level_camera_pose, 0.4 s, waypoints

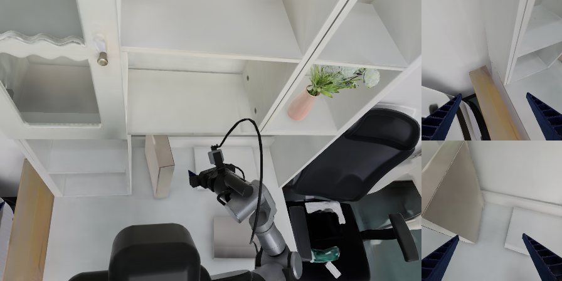R 173 961 458, -37 63 68, 90 7 43, 103. L -463 922 283, 19 59 79, 97 2 -26, 103. Camera 1257, 18 84 50, 98 -21 0
R543740364463563568590507543103 L384731321519559579597502474103

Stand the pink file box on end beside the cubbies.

R512744356480571568596500528103
